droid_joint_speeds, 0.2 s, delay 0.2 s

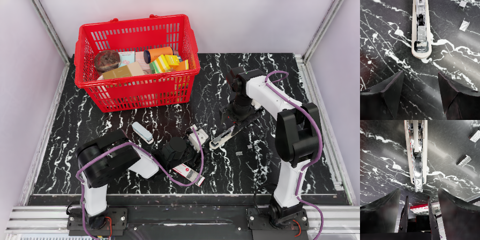R joints 18 111 87 -67 -1 72, 321 -162 81, -2 0 -100, -81 -59 1, 59. L joints -57 110 35 53 -2 -1, 253 -62 34, 54 -76 -36, -81 -58 0, 55. Camera -170 13 957, 51 1 -86, 0 -100 -1

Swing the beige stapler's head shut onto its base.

[-0.32, 0.27, 0.40, -0.13, 0.00, -0.32, 0.36, -0.02, 0.19, 0.28, -0.13, -0.06, 0.00, 0.40]
